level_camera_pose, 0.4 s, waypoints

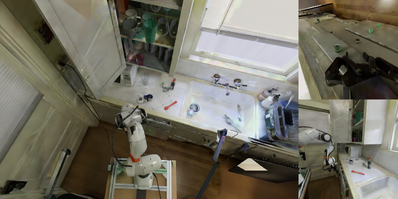R -44 1666 566, 73 62 30, -68 70 22, 63. Camera 1493, 1 89 45, 100 -1 0
R489916391573562530432570522063

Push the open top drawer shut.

R490915401572562531431569521063
